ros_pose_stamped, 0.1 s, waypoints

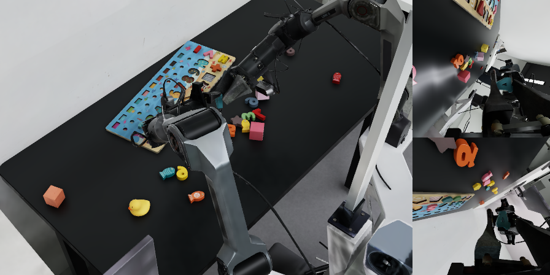R 340 -54 154, 19 89 -41, -80 38 47, 50. L 346 -28 148, 2 -95 -32, 30 -30 91, 36. Camera -267 723 1117, 43 -50 -75, -77 -64 -1
right_pose: {position: {x: 0.3399, y: -0.0537, z: 0.1540}, orientation: {x: -0.337, y: 0.770, z: 0.441, w: 0.315}}
right_gripper: {position: 0.0503}
left_pose: {position: {x: 0.3464, y: -0.0279, z: 0.1484}, orientation: {x: 0.802, y: 0.127, z: -0.082, w: 0.578}}
left_gripper: {position: 0.0359}

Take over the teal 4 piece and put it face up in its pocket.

right_pose: {position: {x: 0.3420, y: -0.0535, z: 0.1516}, orientation: {x: -0.336, y: 0.773, z: 0.434, w: 0.319}}
left_pose: {position: {x: 0.3468, y: -0.0277, z: 0.1481}, orientation: {x: 0.802, y: 0.127, z: -0.083, w: 0.578}}
left_gripper: {position: 0.0000}
